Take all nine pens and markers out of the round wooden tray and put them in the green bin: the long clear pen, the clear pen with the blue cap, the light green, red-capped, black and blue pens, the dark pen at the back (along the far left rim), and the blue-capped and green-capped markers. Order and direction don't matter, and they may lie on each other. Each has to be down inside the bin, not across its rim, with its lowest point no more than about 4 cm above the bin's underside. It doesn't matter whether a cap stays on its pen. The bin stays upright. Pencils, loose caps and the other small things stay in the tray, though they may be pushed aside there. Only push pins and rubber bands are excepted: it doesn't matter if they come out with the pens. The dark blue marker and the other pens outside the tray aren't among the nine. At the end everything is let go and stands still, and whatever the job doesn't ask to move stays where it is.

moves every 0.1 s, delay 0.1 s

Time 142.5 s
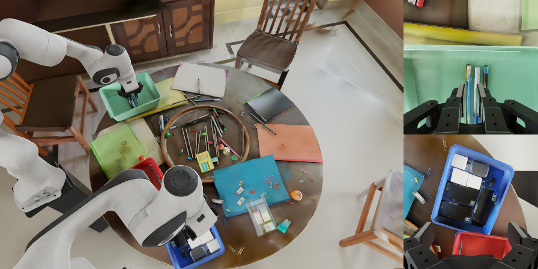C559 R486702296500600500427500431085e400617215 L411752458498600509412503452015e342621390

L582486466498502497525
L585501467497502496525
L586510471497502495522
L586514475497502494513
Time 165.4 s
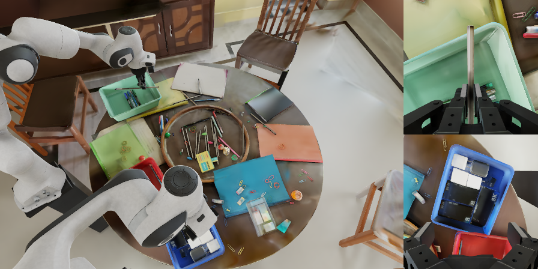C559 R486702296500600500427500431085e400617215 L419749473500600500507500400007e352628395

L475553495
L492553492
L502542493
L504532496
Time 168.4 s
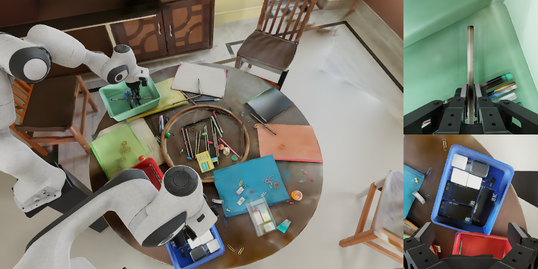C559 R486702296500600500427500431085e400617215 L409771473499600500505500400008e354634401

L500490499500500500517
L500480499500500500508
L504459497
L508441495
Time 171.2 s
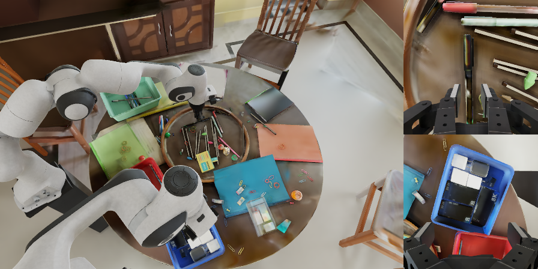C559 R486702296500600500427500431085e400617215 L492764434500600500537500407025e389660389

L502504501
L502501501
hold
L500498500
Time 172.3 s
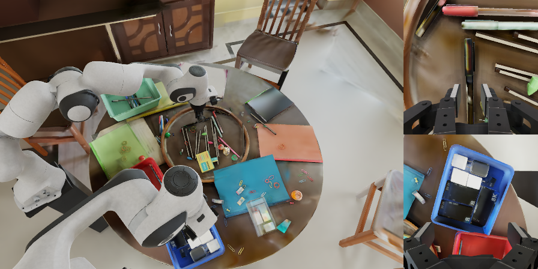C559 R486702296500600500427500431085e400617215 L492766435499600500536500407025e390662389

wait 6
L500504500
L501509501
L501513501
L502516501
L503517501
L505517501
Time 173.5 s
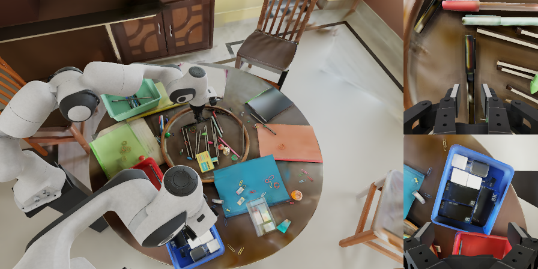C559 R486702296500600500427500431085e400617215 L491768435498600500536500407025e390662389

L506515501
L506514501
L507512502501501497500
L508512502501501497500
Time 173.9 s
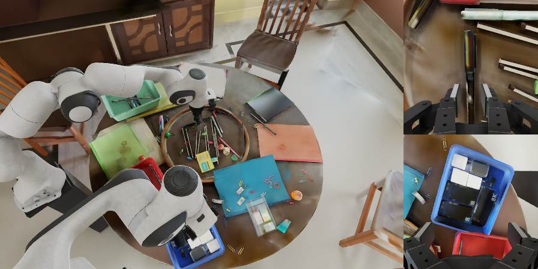C559 R486702296500600500427500431085e400617215 L490771434497600499536500407025e390663389

L509511503501501497500
L509511503501500497500
L509511504501500496475
L510510504501500496475
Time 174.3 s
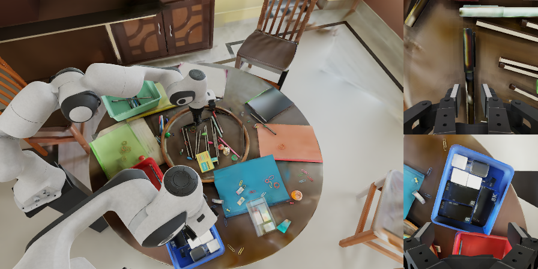C559 R486702296500600500427500431085e400617215 L490771434497600499535500406024e390664389

L510510504501500496478
L509510503501500497488
L509509503501500497490
L509509503501500497490
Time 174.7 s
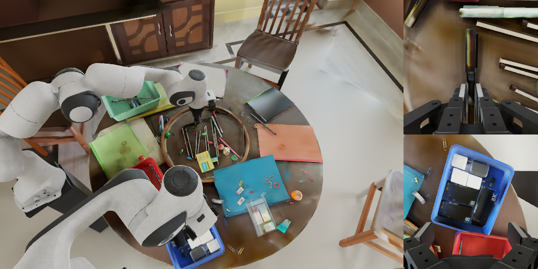C559 R486702296500600500427500431085e400617215 L490772434497600499535500406010e390664389

L509509503501500497490
L509509503501500497490
L509509503501500497490
L507509503
L507509503
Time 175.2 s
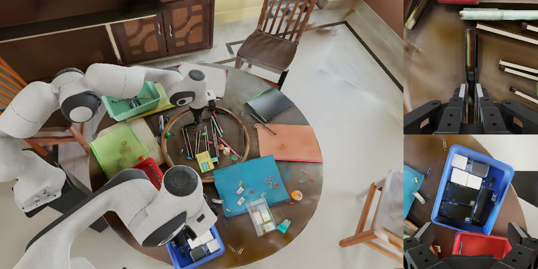C559 R486702296500600500427500431085e400617215 L491772434498600499535500406010e390664389

L506509502
L505509502
L505509502
L505502502
L505495502
L504481502
L504467502
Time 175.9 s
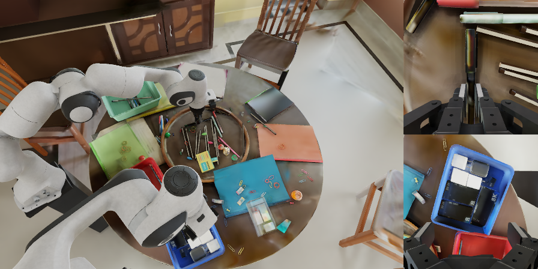C559 R486702296500600500427500431085e400617215 L491772435499600500535500406010e390663389

L493449504
L480434506
L452434511498499502490
L427439515498498503490
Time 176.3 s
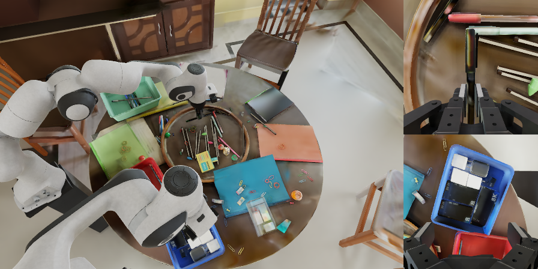C559 R486702296500600500427500431085e400617215 L493761437502600502535501406010e388658389

L407454518497496504490
L397466517497495504490
L394476515498495502490
L396482513499495501490
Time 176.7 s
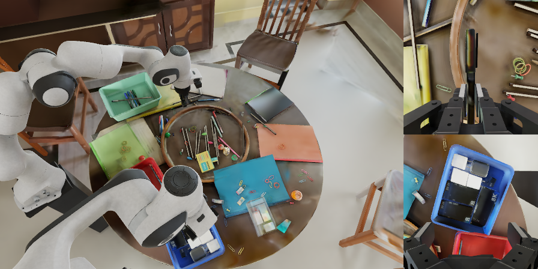C559 R486702296500600500427500431085e400617215 L468748448499600500540500408010e374640390

L397484511499495501490
L399484511499495501490
L402486511499496500490
L404487512500496499490
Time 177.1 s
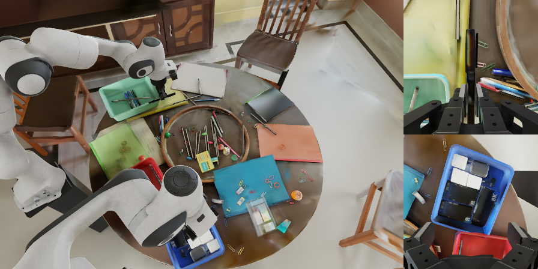C559 R486702296500600500427500431085e400617215 L443747456498600499544500410010e362630389

L407498512
L410508511
L429527505
L447542501
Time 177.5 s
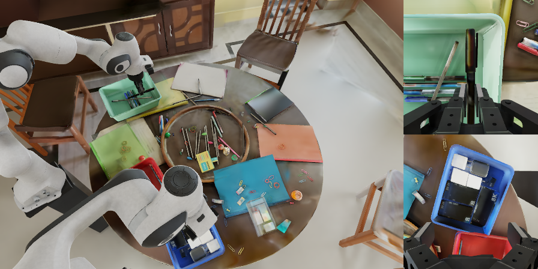C559 R486702296500600500427500431085e400617215 L416749463498600499547500412010e352623388

L472547495
L490549492
L500540493
L504532496
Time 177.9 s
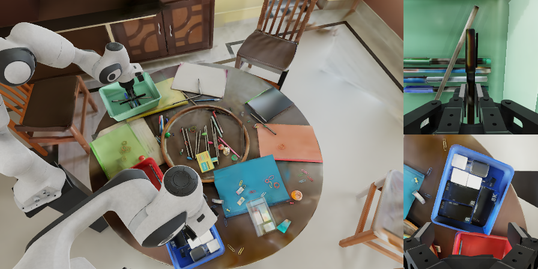C559 R486702296500600500427500431085e400617215 L404762464498600499547500412010e351625391

L504517497
L505506498
L505499499e505501497
L505496499e504499496
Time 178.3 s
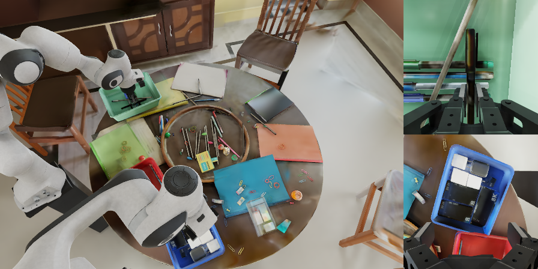C559 R486702296500600500427500431085e400617215 L404770463498600499547500412010e354628394

L505496499
L505496499
L503497500
L501497500
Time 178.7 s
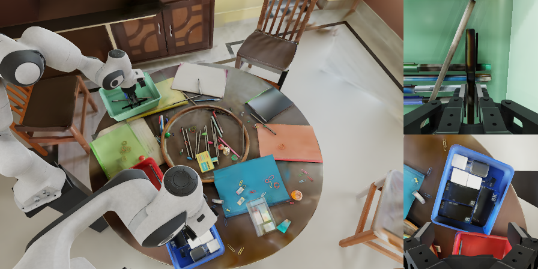C559 R486702296500600500427500431085e400617215 L405769463499600499547500412010e354628394

L499498500
L499499499
L499499499
L499499498
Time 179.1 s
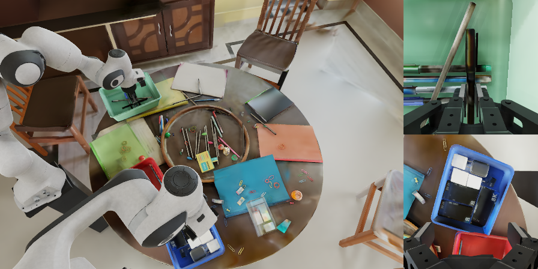C559 R486702296500600500427500431085e400617215 L406769463499600500547500411010e355628394

L499499498
L499499498
L499499499
L499499499
L499499499
L499499499
L499499498
L499499498
L499500498
L499500498
L499500498
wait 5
L500500500499499501514
L500499500499499501505
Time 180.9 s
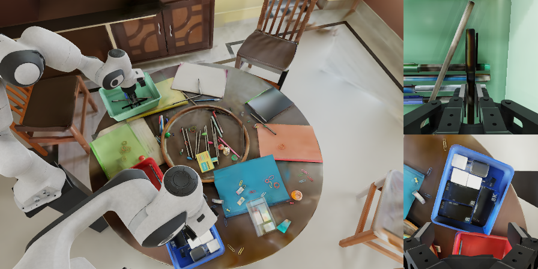C559 R486702296500600500427500431085e400617215 L405769463499600499546500411010e354628393

L501489501500499500505
L501480502
L507461501
L513445498
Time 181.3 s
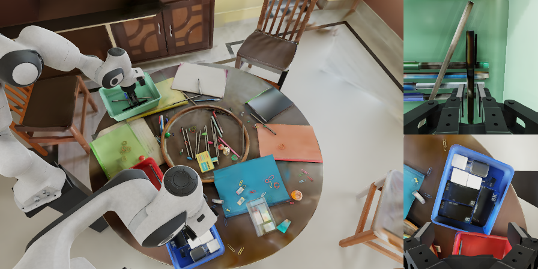C559 R486702296500600500427500431085e400617215 L405766462499600499547499412015e353626392

L536441492501502500500
L557443486501503500500
L576462481502513499500
L587482478504522499500
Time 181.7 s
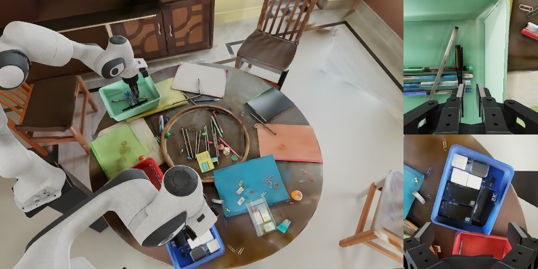C559 R486702296500600500427500431085e400617215 L416748460500600499543499410015e351622385

L587500480505532499500
L584512485506540499500
L578518491507544499500
L574519497507546498500
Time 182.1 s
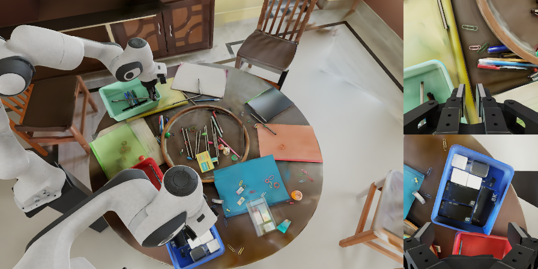C559 R486702296500600500427500431085e400617215 L441743449503600503512503401015e357623383

L573518499508547497500
L573516500508547496500
L575516499508547495500
L577515497508547495500
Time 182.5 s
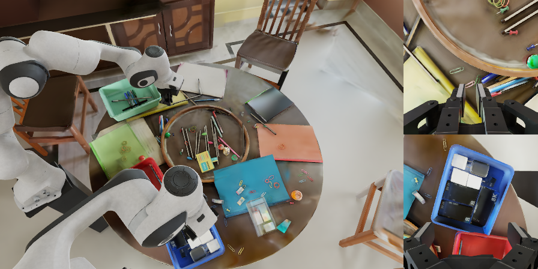C559 R486702296500600500427500431085e400617215 L460745444506600507464509407015e365629386

L581516495508548494500
L585516494508548494500
L593519493507545494500
L599521492506541494500
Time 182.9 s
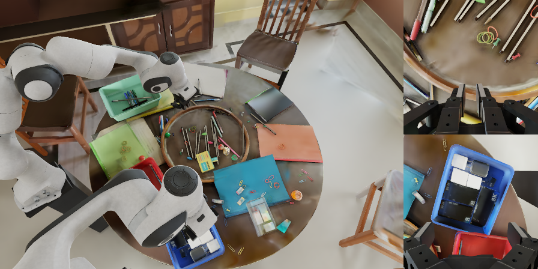C559 R486702296500600500427500431085e400617215 L480746438514599508425516436015e373638389

L598529493505531495500
L595536495503521497500
L580544501502511498500
L568549507501505498500
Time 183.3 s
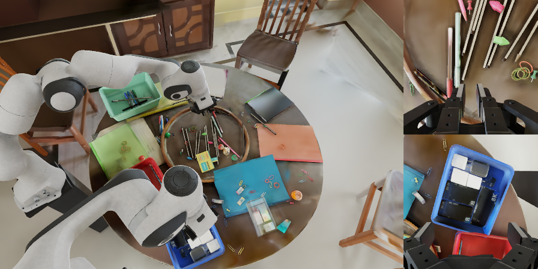C559 R486702296500600500427500431085e400617215 L508752430519598506408520466015e386658390

L550545516502501497500
L537537524502499496500
L523521528503498496500
L512512525503498498500
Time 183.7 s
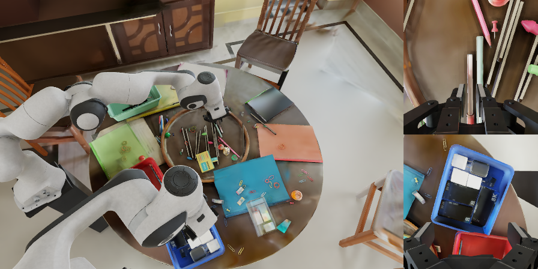C559 R486702296500600500427500431085e400617215 L519763428520598505407520468015e395677388

L507508521503498498500
L504506517502499499500
L502507514
L501509513
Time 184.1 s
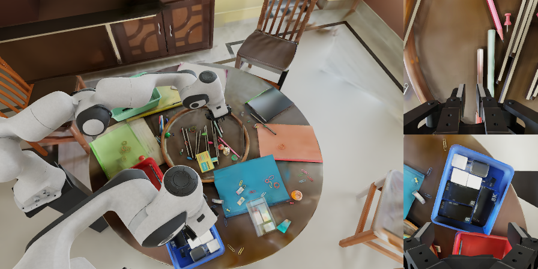C559 R486702296500600500427500431085e400617215 L521763431521598505408521468015e396684387

L501508512
L502504509
L502499506
L503495503
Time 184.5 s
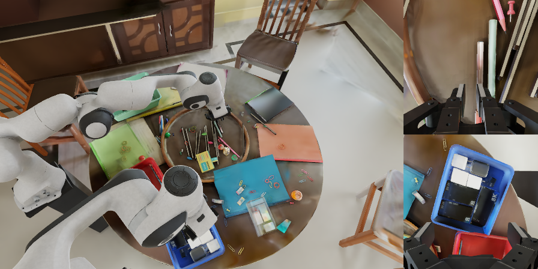C559 R486702296500600500427500431085e400617215 L520767434520598507408522467015e397689387

L502494500
L501496498e500494499
L500499497
L498501497
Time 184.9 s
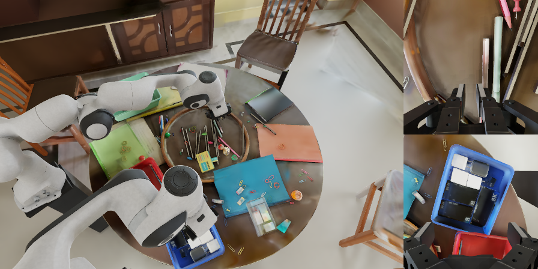C559 R486702296500600500427500431085e400617215 L521765434522597508408523467015e397690386

L498500499
L498500500
L498499501
L498499501
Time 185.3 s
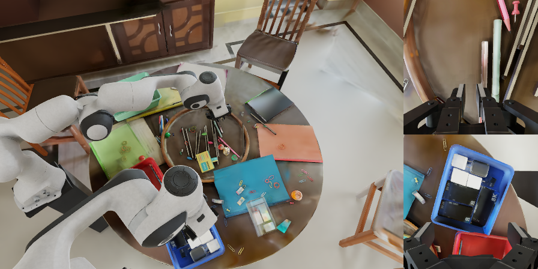C559 R486702296500600500427500431085e400617215 L521766434522597507408523467015e397690386

L499498500
L499498499
L499498499
L499499499
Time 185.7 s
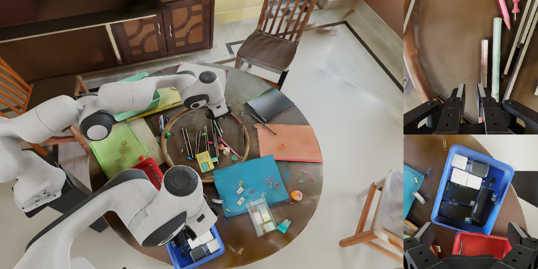C559 R486702296500600500427500431085e400617215 L521766434522597507408523467015e397690386

hold
hold
hold
hold
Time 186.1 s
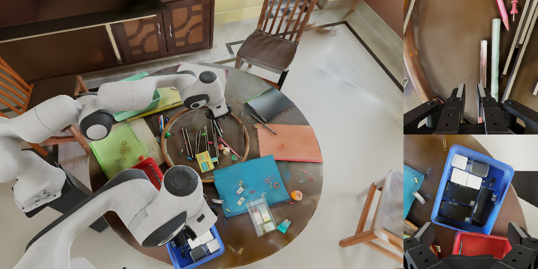C559 R486702296500600500427500431085e400617215 L521765434521598507408522468015e397689386

hold
hold
hold
L498504500
L496509499500500500500
